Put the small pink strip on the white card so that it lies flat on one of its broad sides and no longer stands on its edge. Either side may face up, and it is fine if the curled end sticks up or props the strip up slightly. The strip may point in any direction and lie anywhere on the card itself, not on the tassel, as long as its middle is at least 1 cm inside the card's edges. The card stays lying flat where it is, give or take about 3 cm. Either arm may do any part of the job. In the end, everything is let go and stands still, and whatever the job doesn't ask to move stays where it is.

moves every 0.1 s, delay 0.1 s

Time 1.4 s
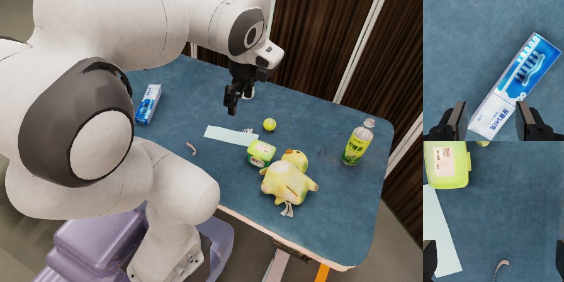C548 R517634404500600499446499416085e452548306 L446645469502599514408508461035e357542389

L532526483505522501500
L526524484504519501500
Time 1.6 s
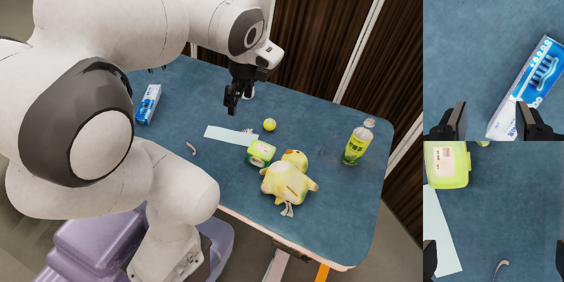C548 R517634404500600499446499416085e452548306 L450647467504599516405509470035e359542390

L526528479505520501500
L526530477505521501500
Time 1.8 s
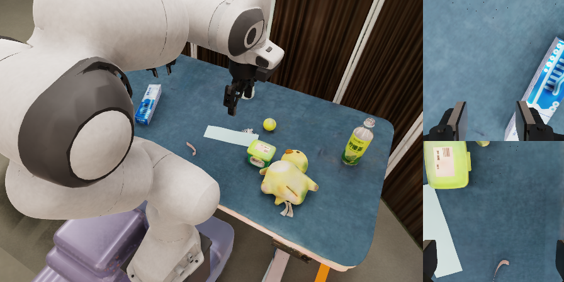C548 R517634404500600499446499416085e452548306 L455650464506598518403509479035e361541392

L522527479505519501500
L521529475505520502500
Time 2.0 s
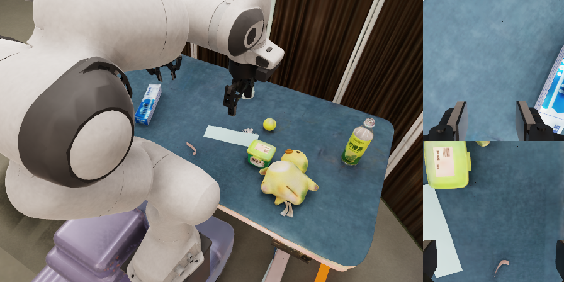C548 R517634404500600499446499416085e452548306 L459653461508598520401510489035e362541393

L521531473505522501500
L517528476504519501500
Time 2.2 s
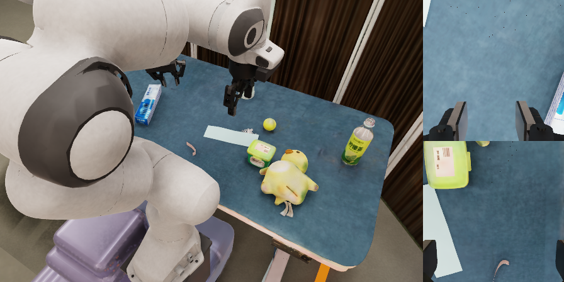C548 R517634404500600499446499416085e452548306 L462656457509597522401510498035e365541394

L516530472504520501500
L516532470505522501500
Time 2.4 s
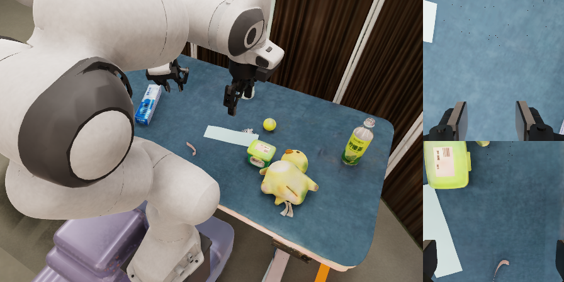C548 R517634404500600499446499416085e452548306 L465660454511596524401510508035e367541396

L513528473504520501500
L512531469504520501500
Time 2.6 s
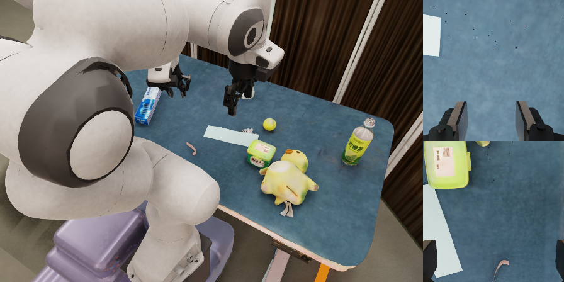C548 R517634404500600499446499416085e452548306 L467663449514596525402510518035e369541396

L511532467505521501500
L509529471504519501500
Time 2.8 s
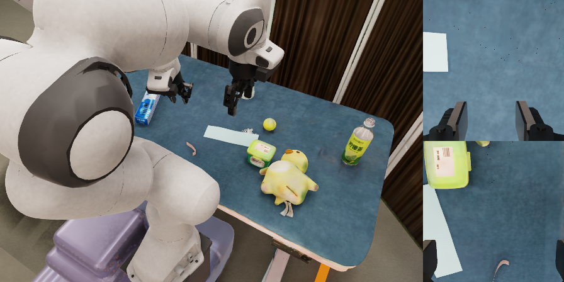C548 R517634404500600499446499416085e452548306 L470667445517595526405509529035e371541397

L508531468504519500500
L507532468504519500500
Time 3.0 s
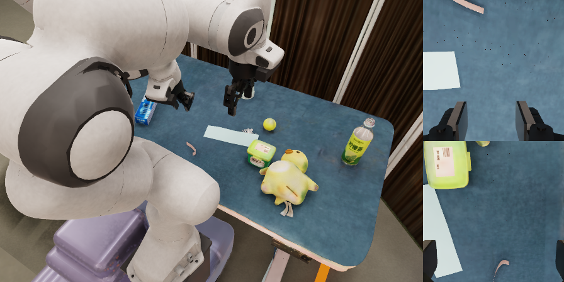C548 R517634404500600499446499416085e452548306 L471670440519594527408507539035e374541398

L505529473503516500500
L503531469503517500500
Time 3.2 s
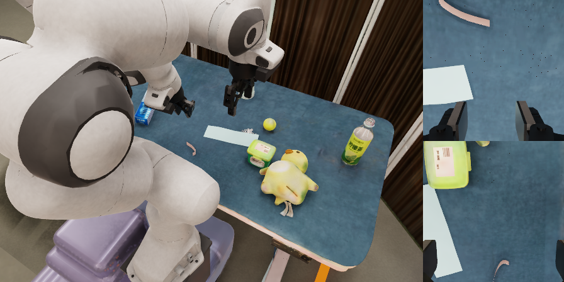C548 R517634404500600499446499416085e452548306 L472674436522593528413506548035e377541399

L502532466503518500500
L502529470502516500500
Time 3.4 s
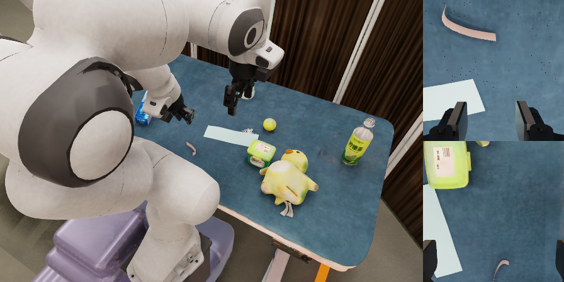C548 R517634404500600499446499416085e452548306 L473677432525592529418504557035e380541401

L502528469501515500500
L504524472501514500500
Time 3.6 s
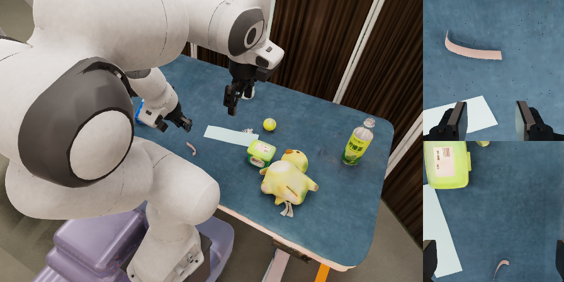C548 R517634404500600499446499416085e452548306 L472681427527592529423502564035e382542403

L505522474501513500500
L505520477500511500500
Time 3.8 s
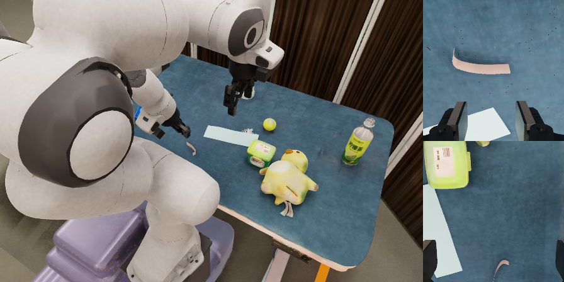C548 R517634404500600499446499416085e452548306 L472684423530591528428502570035e385542405

L505515485500507500500
L504513489500505500500
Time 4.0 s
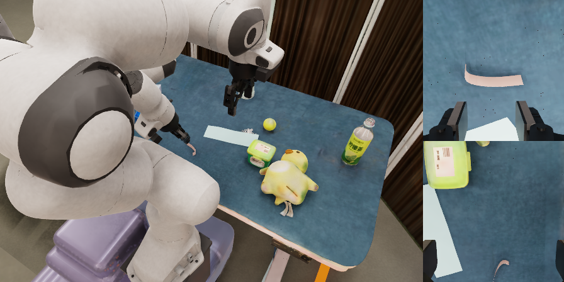C548 R517634404500600499446499416085e452548306 L472686420531591527432502573035e387543407

L504512491501504500500
L503511492501504500500
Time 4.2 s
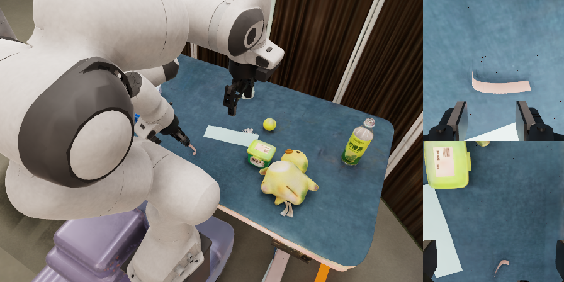C548 R517634404500600499446499416085e452548306 L472687418532591526434502575035e388543409

L502511491502504501500
L502511492502504501500
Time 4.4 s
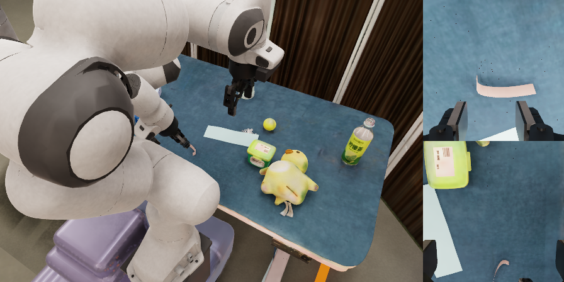C548 R517634404500600499446499416085e452548306 L472688417533591525436502577035e389543409

L502511492502504500500
L502511491502504500500
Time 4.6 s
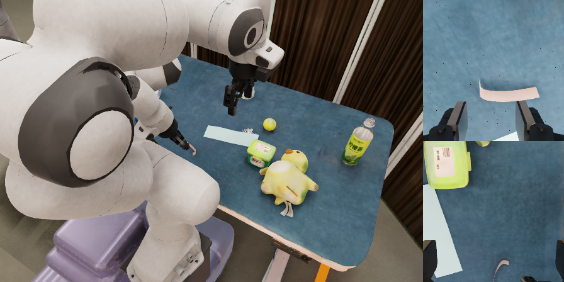C548 R517634404500600499446499416085e452548306 L472688416533591525438501579035e389544410

L502510493502503500500
L503508495
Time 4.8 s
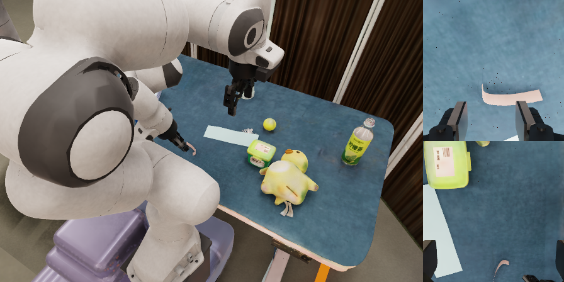C548 R517634404500600499446499416085e452548306 L472689415534591524440501580035e390544411

L504506497
L504505498
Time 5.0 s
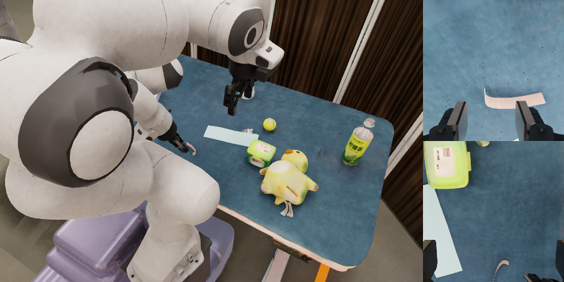C548 R517634404500600499446499416085e452548306 L472690415534591524440501580035e390544411

L503505498
L503505498
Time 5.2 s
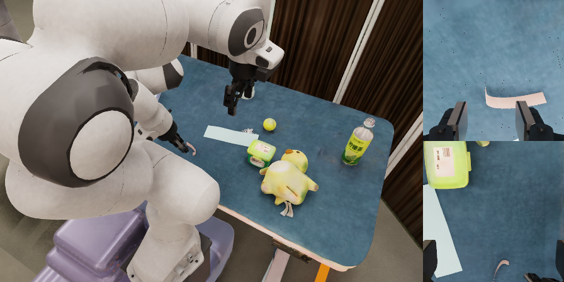C548 R517634404500600499446499416085e452548306 L472690415534591525440501580035e391544411

L502505498
L502503498
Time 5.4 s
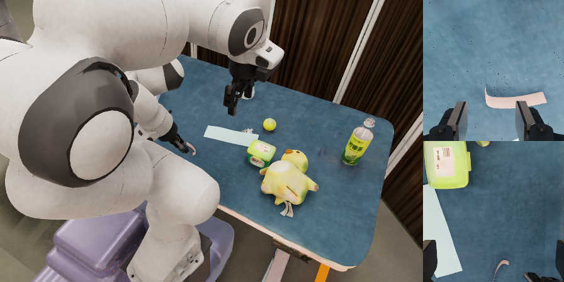C548 R517634404500600499446499416085e452548306 L472690415534591525440500580035e391544412

L501502499
hold
